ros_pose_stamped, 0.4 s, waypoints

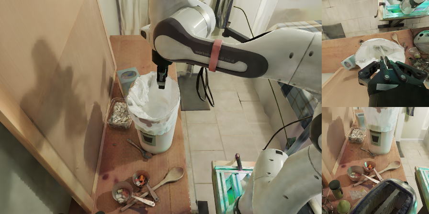R 353 -306 393, 2 -6 -100, 7 100 -5, 12. Camera 337 303 941, 2 -67 -74, -100 -3 0
pose: {position: {x: 0.3531, y: -0.3064, z: 0.3928}, orientation: {x: 0.033, y: 0.999, z: -0.028, w: 0.013}}
gripper: {position: 0.0118}

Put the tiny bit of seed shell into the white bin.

pose: {position: {x: 0.3656, y: -0.3403, z: 0.3367}, orientation: {x: 0.002, y: 1.000, z: -0.002, w: -0.001}}
gripper: {position: 0.0002}
